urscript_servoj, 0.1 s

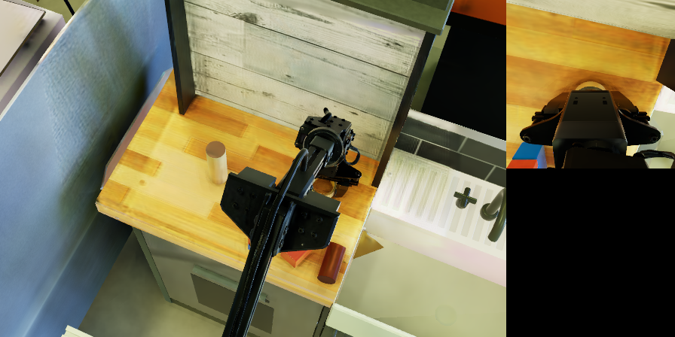R joints 2 45 -6 2 49 -12, 403 8 14, 0 0 -100, 21 -98 0, 40. Camera -35 -73 912, 41 19 -89, 42 -91 0
servoj([0.0278, 0.7922, -0.0968, 0.0359, 0.8599, -0.2158])
rq_move(58)

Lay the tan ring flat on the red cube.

servoj([0.0349, 0.7241, -0.0767, 0.0244, 0.9225, -0.2098])
rq_move(255)
